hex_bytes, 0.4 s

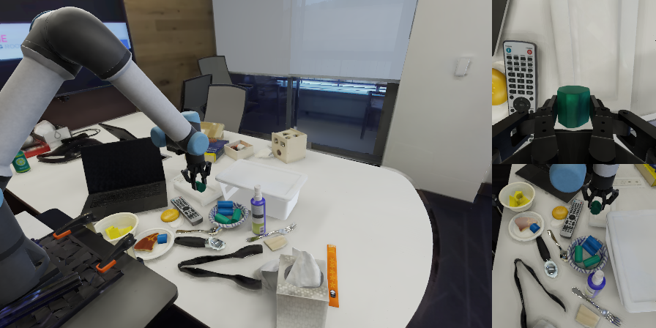R -221 570 937, 2 100 -7, 74 3 67, 36. Camera 653, -2 46 89, 100 4 0

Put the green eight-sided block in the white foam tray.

83E8FE8557BB85F752FEF
